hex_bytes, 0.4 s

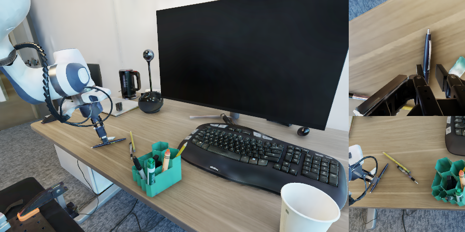R -294 359 655, 15 99 8, -49 0 87, 24. Camera 388, -2 38 92, 100 4 0

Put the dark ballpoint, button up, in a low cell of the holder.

7F981A8797F87F581BBA9
